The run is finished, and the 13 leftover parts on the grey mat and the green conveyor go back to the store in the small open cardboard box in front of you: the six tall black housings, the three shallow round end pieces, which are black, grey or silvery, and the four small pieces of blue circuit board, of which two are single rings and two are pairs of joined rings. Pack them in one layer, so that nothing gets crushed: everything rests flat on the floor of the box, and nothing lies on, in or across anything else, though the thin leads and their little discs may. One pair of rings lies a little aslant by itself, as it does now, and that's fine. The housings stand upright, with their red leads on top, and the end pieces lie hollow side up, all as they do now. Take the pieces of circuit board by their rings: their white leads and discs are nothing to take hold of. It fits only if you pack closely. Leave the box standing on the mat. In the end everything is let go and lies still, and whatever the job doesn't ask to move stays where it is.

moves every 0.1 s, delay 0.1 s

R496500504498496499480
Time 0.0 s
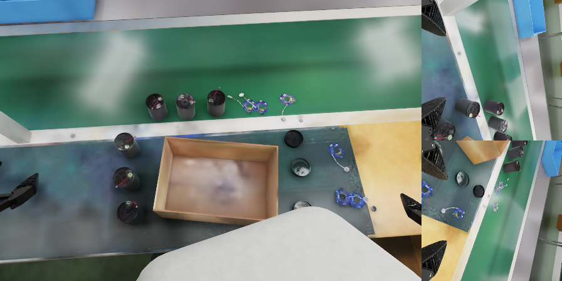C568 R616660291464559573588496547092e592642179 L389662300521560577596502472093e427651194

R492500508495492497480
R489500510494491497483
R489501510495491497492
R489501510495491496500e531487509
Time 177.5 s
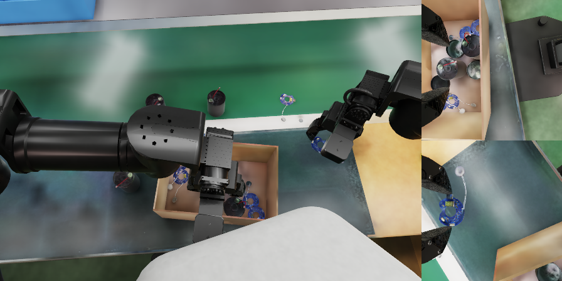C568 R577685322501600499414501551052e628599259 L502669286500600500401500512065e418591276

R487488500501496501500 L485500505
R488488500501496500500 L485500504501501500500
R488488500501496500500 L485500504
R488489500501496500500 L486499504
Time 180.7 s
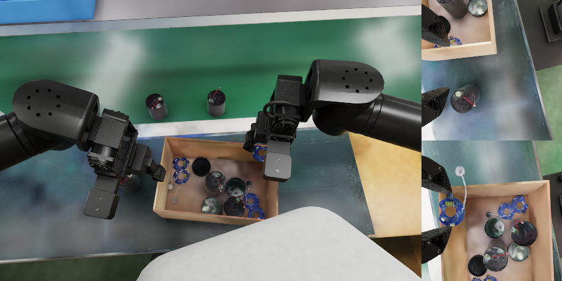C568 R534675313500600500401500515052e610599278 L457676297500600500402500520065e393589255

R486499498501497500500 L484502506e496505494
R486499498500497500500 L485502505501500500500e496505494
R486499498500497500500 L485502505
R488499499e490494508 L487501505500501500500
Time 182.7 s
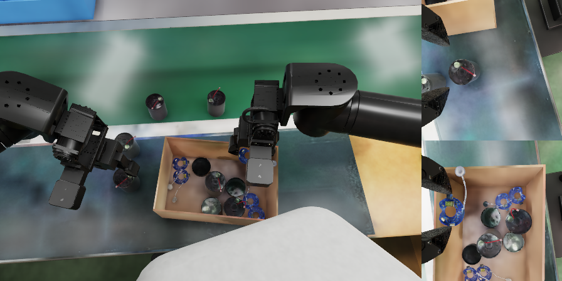C568 R525675311500600501400500509052e604596283 L441679301500600499403500523065e390590251

Re500493502 L496501502501501500500
L496501502
L496501501
L496501502
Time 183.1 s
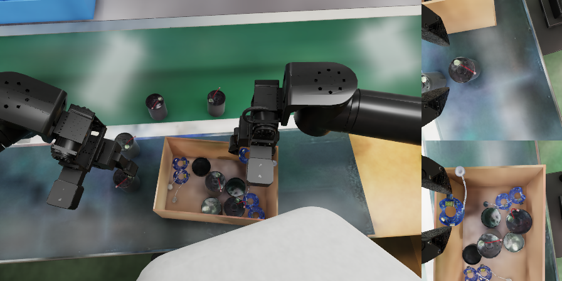C568 R525675311500600501400500509052e604594283 L440680301500600500403500524065e390590251

L496502502
L496502502
L498500501
hold
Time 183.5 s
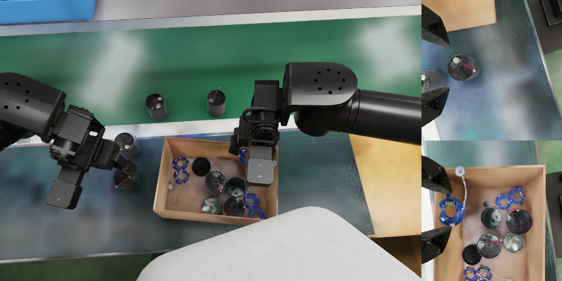C568 R525675311501600501400500509052e604594283 L439681301500600500403500524065e390590251

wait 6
R499506500 L500506500500500500509
R499512500 L500512500500500500509
R500516499499500500500 L500515500500500499508
R501517499 L501515500
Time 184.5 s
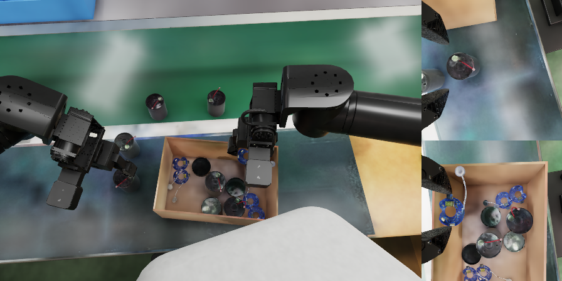C568 R525677311500600501400500509052e603595283 L438684302500600500403500524071e390591250

R501513500 L501511500
R501513499 L502509500
R501514499 L502508501
R501517499 L502508501
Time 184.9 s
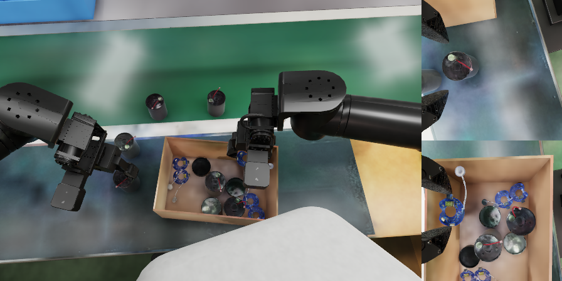C568 R525682311500600500400500509052e602597283 L438688302500600501403500524074e391593251

R501517499 L501509500
R501517499 L501509500
R501516499 L501509500
R501516499 L502509501
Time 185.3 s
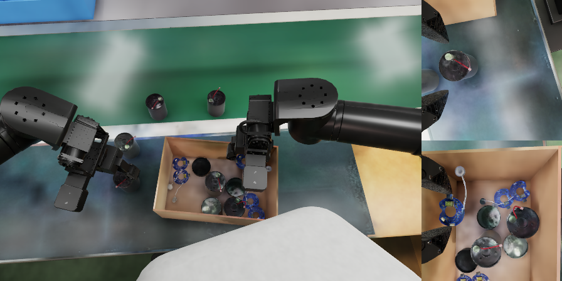C568 R524689311500600500400500509052e601600283 L438691302500600501403500524074e391594251

R501515499e499512497 L502508500
R502516499e499513497 L502509499
R501516499 L501510499
R500515500 L501511500
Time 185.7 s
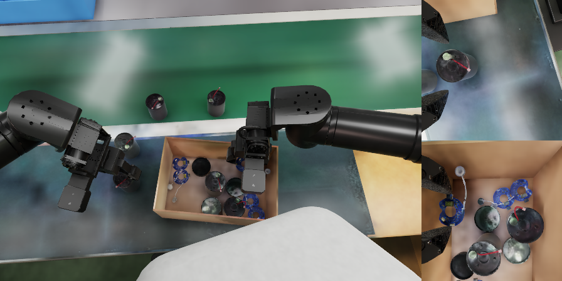C568 R525695311500600500400500509052e600603282 L438694302500600501403500524074e392595251

R500516500 L501511500
R501517500 L501511499
R502516499 L501511498
R502512499 L501509498
